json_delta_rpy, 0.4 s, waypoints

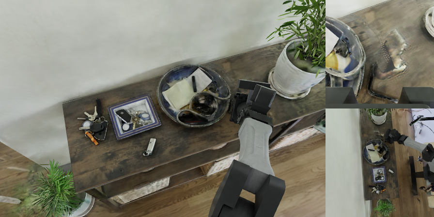R 436 -378 23, 63 -31 -71, -46 -89 -3, 21. Camera 152 3 757, 47 -16 -87, -32 -95 0

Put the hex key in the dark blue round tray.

{"arm": {"position": {"x": 5.2, "y": -2.5, "z": 26.3}, "rotation": {"roll": -1.8, "pitch": -2.2, "yaw": -0.2}}}
